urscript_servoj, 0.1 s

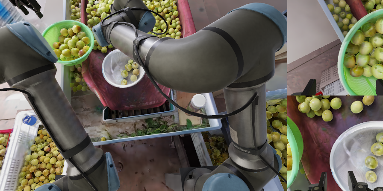R joints -59 -130 -78 -51 109 41, 675 107 226, 0 35 -94, -13 -93 -34, 35. L joints -64 -144 -33 -99 87 52, 793 466 308, -6 -12 -99, -43 -89 13, 88. Camera 79 -21 915, 40 -2 -92, -6 -100 0
servoj([-1.0225, -2.2700, -1.3693, -0.8946, 1.8967, 0.7083]) # right
rq_move(153) # right
servoj([-1.1205, -2.5208, -0.5781, -1.7228, 1.5156, 0.9027]) # left
rq_move(0) # left

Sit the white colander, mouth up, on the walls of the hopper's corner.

servoj([-1.0951, -2.1844, -1.5079, -0.8794, 1.8823, 0.5467]) # right
servoj([-1.1180, -2.5263, -0.5531, -1.7445, 1.5149, 0.9084]) # left
rq_move(1) # left
